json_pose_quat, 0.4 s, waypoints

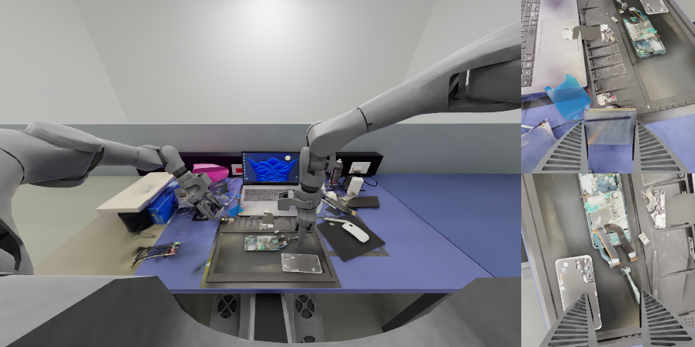R 134 -122 65, 0 1 -100, 99 -14 0, 70. L 278 240 48, -11 -52 -85, -98 20 0, 66. Base. Camera -236 26 573, 86 0 -51, 0 -100 0
{"right": {"position": [0.134, -0.122, 0.065], "rotation": [0.002, -0.756, -0.655, -0.003], "gripper": 0.070}, "left": {"position": [0.278, 0.240, 0.048], "rotation": [0.215, 0.608, -0.745, 0.174], "gripper": 0.066}, "base": [0.000, 0.000, 0.000]}

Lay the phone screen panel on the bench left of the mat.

{"left": {"position": [0.245, 0.250, 0.043], "rotation": [0.147, 0.666, -0.724, 0.102], "gripper": 0.055}}
